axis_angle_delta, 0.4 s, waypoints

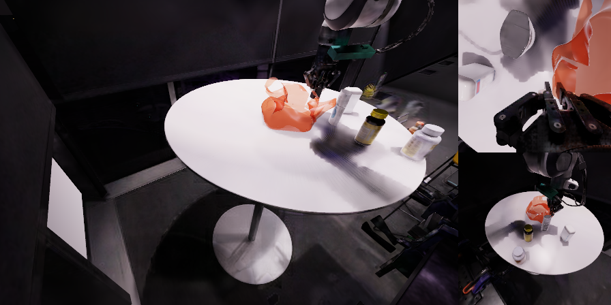R 682 -127 81, 0 -4 -100, 34 94 -3, 17. Camera 294 520 332, 65 -44 -62, -54 -84 3

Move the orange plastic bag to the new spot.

position: 0.7 0.3 -1.0; rotation: 0.75 0.12 -0.65 2.8; gripper: 7.6
